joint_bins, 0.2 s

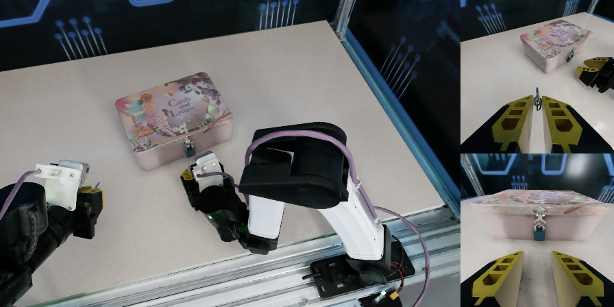R joints 61 123 29 74 47 12, 293 -25 34, 95 22 -23, 23 -97 3, 40. L joints -30 37 19 -15 -4 -3, 233 185 130, 76 -35 -55, -42 -91 -1, 12. Camera -103 -8 702, 53 -13 -84, -23 -97 0

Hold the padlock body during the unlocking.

128 129 128 129 128 128 109 128 128 128 128 128 128 0
